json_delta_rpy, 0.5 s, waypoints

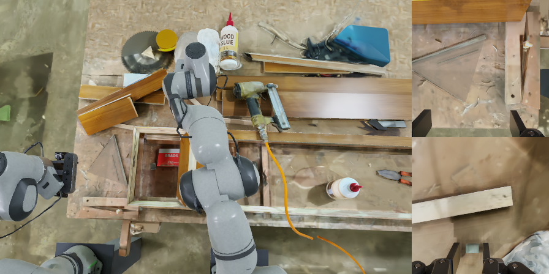R 737 -139 13, -1 0 -100, 81 59 -1, 29. L 327 283 202, 1 -18 -98, -100 0 -1, 88. Camera 244 -185 1323, 21 1 -98, 3 -100 0

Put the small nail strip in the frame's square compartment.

{"right": {"position": {"x": -0.2, "y": 0.9, "z": 4.8}, "rotation": {"roll": 0.1, "pitch": 0.0, "yaw": 0.1}, "grip": 0.00}, "left": {"position": {"x": -0.1, "y": -0.2, "z": 0.1}, "rotation": {"roll": 0.0, "pitch": -0.1, "yaw": 0.0}}}
